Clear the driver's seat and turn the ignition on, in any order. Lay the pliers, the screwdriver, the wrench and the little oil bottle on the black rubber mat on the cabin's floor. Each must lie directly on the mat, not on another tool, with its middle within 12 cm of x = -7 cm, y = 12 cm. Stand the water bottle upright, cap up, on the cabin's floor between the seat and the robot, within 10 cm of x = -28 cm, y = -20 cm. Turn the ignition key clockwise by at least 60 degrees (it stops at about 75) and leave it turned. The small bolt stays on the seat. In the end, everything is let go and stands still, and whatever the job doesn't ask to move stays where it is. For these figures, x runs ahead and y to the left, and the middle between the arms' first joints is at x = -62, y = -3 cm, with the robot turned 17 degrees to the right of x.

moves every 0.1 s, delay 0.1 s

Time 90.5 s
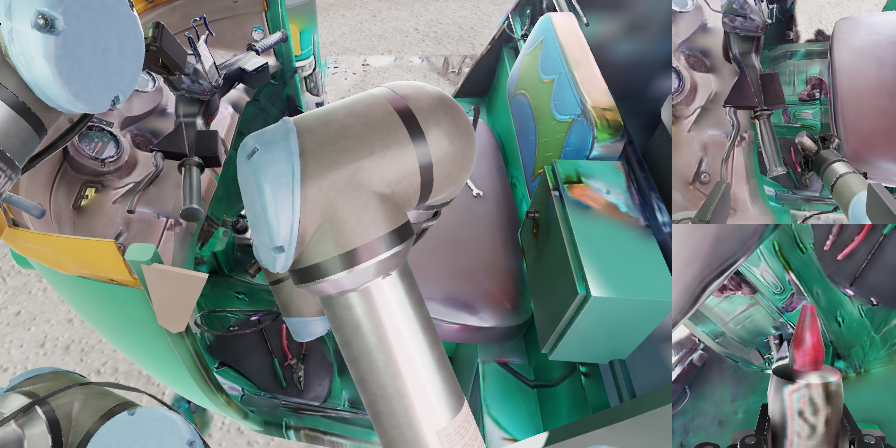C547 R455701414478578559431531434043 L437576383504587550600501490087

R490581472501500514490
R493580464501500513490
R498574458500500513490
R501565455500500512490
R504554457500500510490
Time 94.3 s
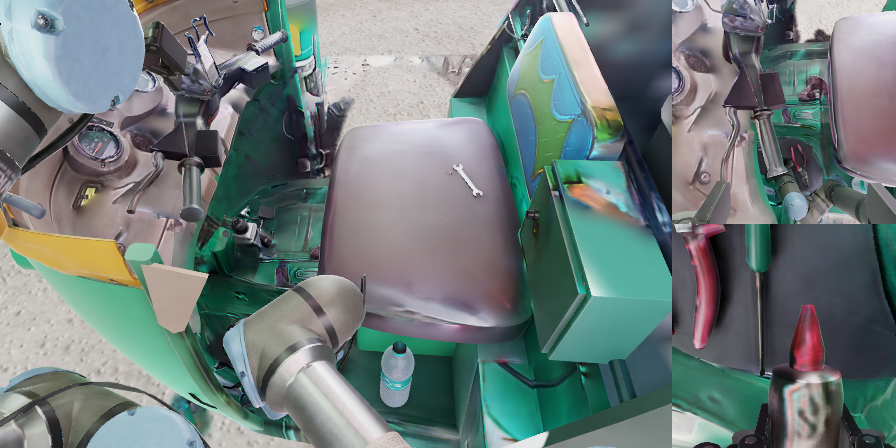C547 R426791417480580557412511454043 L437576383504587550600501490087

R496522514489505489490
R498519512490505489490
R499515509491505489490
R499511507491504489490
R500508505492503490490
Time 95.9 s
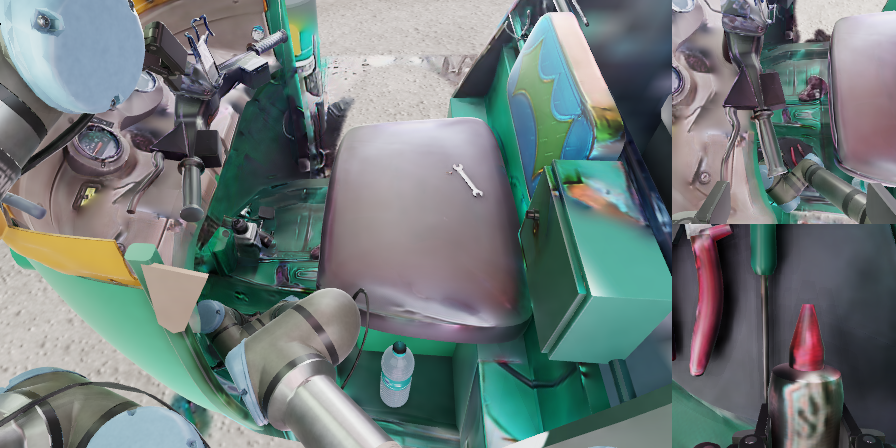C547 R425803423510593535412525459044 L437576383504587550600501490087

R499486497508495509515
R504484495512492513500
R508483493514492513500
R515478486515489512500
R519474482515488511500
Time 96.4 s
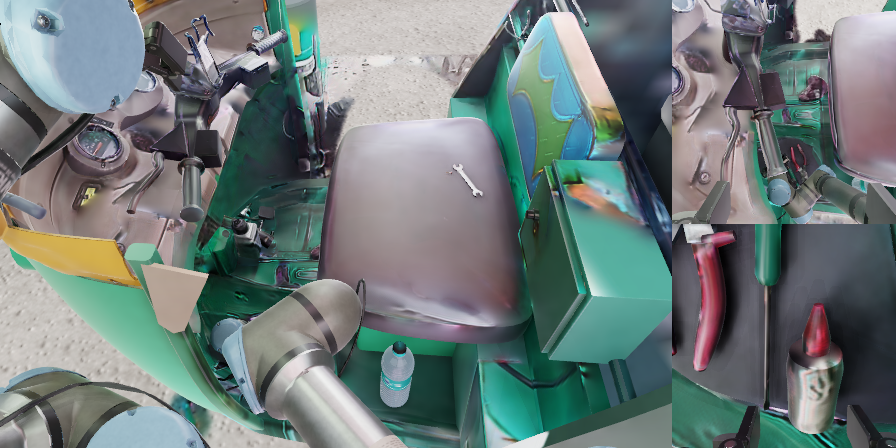C547 R427797419492587549413519454060 L437576383504587550600501490087

R527466476514486508500
R530462472513486506500
R534457469511486503500
R534456470509486501500
R531456474506488498500
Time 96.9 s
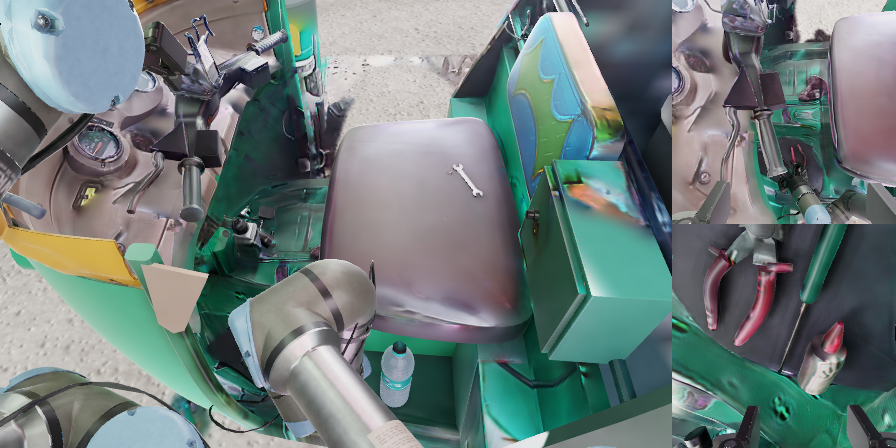C547 R440782406472574561423521440060 L437576383504587550600501490087

R528457477504489496500
R523459482502490495500
R520460485501490494500
R517456490499491492500
R516452492498491490500
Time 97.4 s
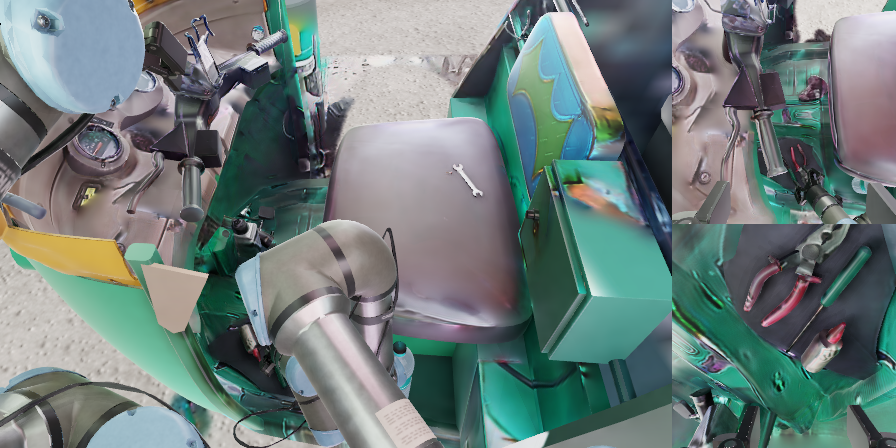C547 R452764396467573559436529428060 L437576383504587550600501490087

R513448496498490488500
R511447499498490487500
R509443505498489485500
R509440509497489484500
R511438515497488483500
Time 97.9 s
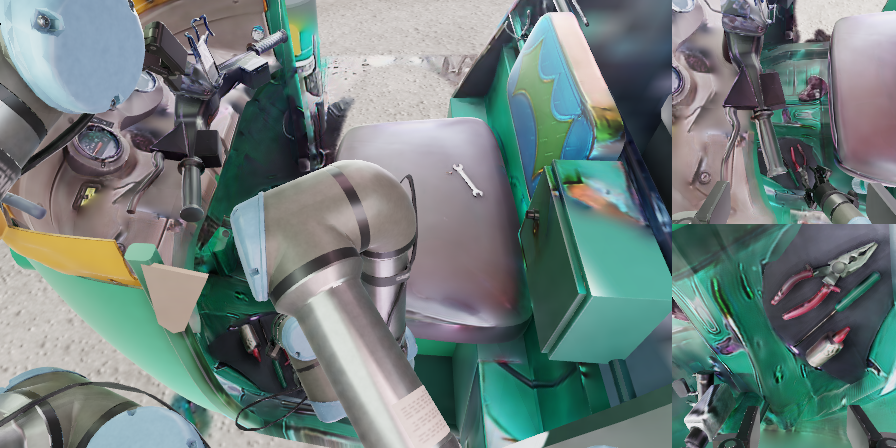C547 R457741395474582551456537418060 L437576383504587550600501490087

R513438518497488483500
R517439522497488482460
R519440524496488483460
R525444526496488483460
R528446528496488484460
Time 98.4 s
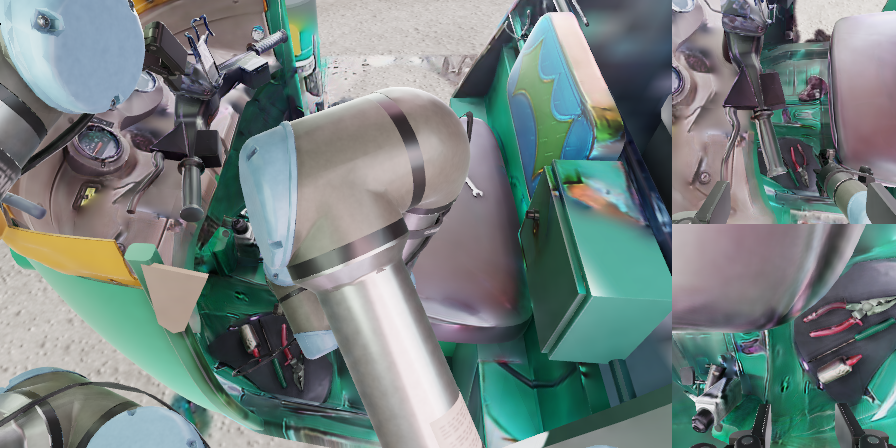C547 R464714403489590542483540410039 L437576383504587550600501490087

R532453528496488484469
R533458527495489485481
R532466524495490487494
R529469521496492489500
R525475518497493491500
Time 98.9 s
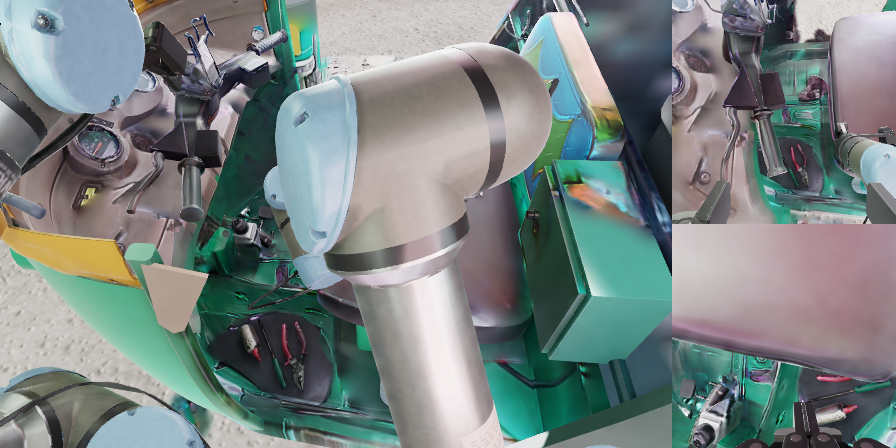C547 R478695415504594534509534406000 L437576383504587550600501490087

R522477515497494492500
R513486509498496495500
R506492505
R501498501
R500499501
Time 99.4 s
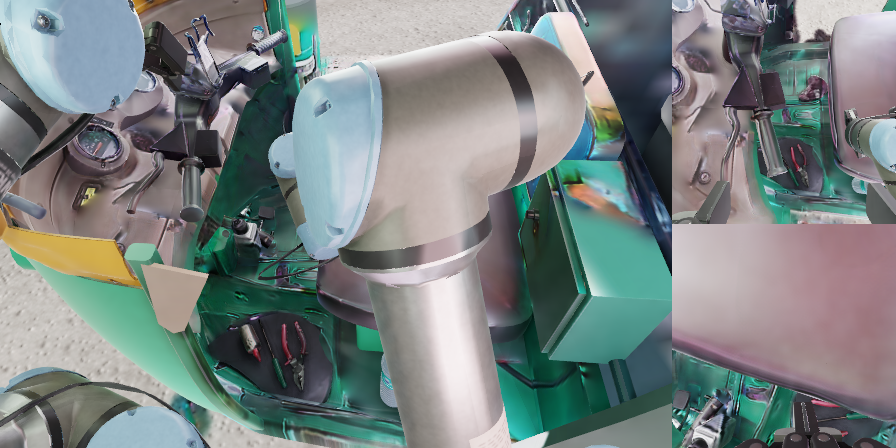C547 R485689419510594532518529406000 L437576383504587550600501490087

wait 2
R504500505500500499500
R516503517499499495500
R534508534498497488500
R553513549496494482500
R570516559494492477500
R584517563491491475500
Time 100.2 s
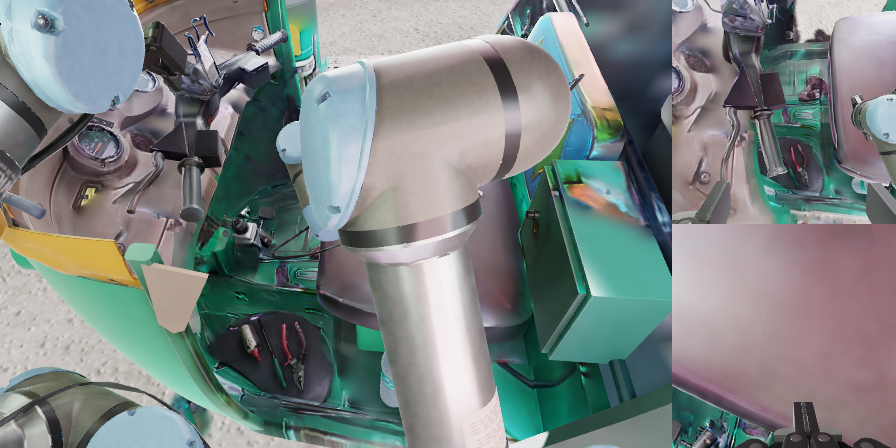C547 R498691432523593530527523407000 L437576383504587550600501490087

R596517564488491472500
R604516560484491472500
R607514554481490472500
R606512545479491474500
R601510537478491476500
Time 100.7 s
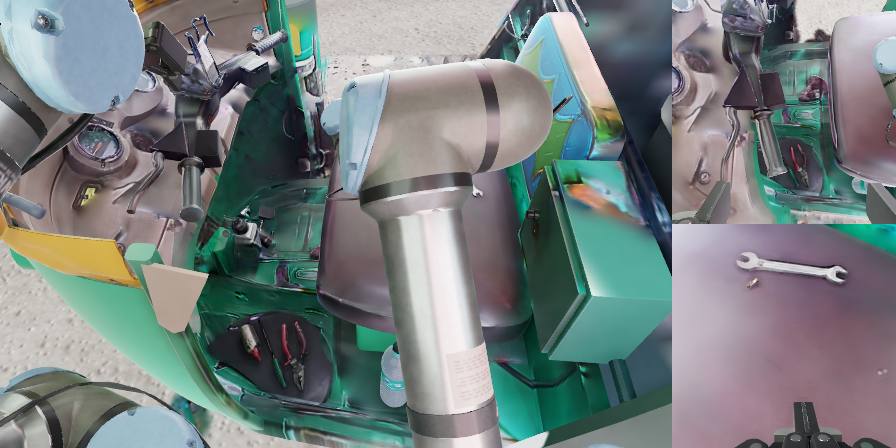C547 R543698460558580516544487411000 L437576383504587550600501490087

R591508528479493480500
R577506520481494484500
R559504513485496488500
R537503507490498493500
R516502503495499497500
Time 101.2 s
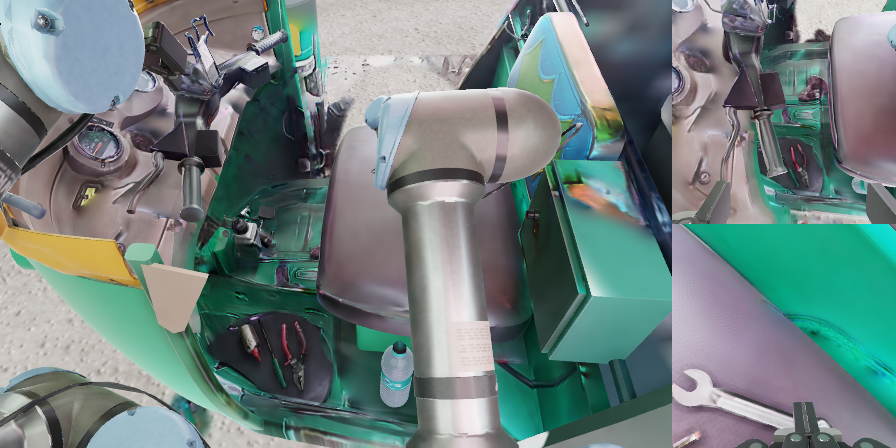C547 R579700471577564502543451424000 L437576383504587550600501490087

R504502500
hold
hold
hold
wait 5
R501501500
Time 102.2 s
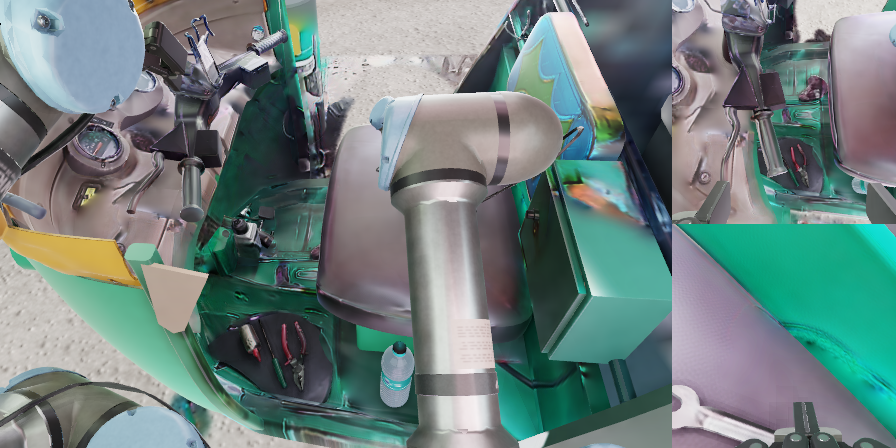C547 R581701471578563501543448426000 L437576383504587550600501490087

hold
R502501500
R503501499
R504501499
R503502499
R503501500
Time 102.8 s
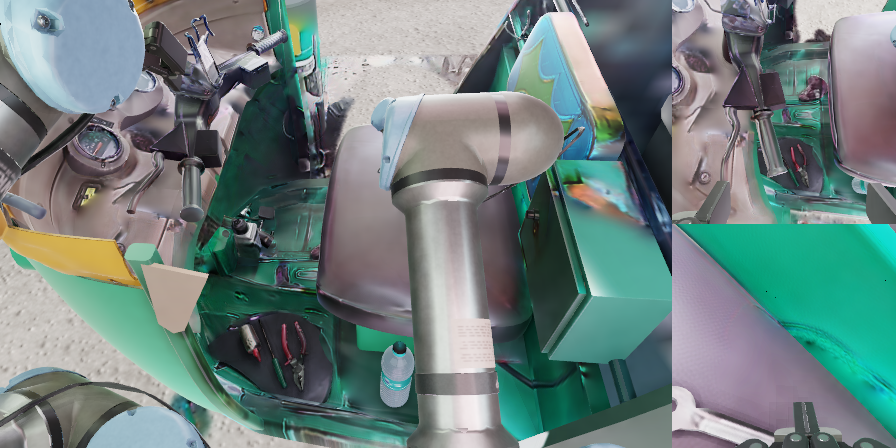C547 R582701471578563501543448426000 L437576383504587550600501490087

R503501500
R503501500
R503501500
R503502499
R503502499
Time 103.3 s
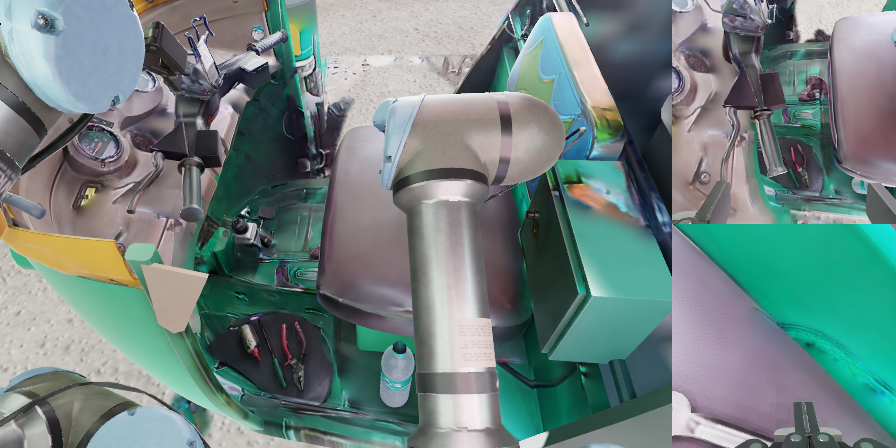C547 R583702471578563501543448426000 L437576383504587550600501490087

R502502499
R502502500
R502502500
R502502500
R502502500
